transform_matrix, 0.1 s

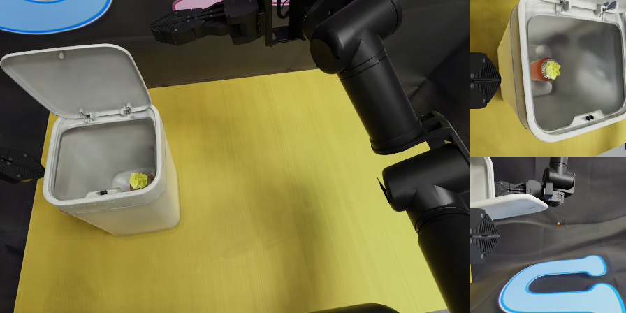R 587 100 443, 6 98 -17, 100 -7 0, 0. L 440 391 257, -4 -50 -87, -100 8 0, 0. Camera 141 32 788, 46 -7 -88, -14 -99 0
right matrix: 0.016 0.998 0.064 0.587 0.169 -0.065 0.983 0.100 0.985 -0.005 -0.170 0.443; gripper: 0.000
left matrix: -0.064 -0.997 -0.040 0.440 -0.864 0.076 -0.498 0.391 0.499 0.003 -0.866 0.257; gripper: 0.000

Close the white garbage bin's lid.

right matrix: 0.013 0.998 0.054 0.582 0.170 -0.056 0.984 0.137 0.985 -0.004 -0.170 0.446
left matrix: -0.064 -0.997 -0.042 0.440 -0.864 0.076 -0.497 0.391 0.499 0.005 -0.867 0.257
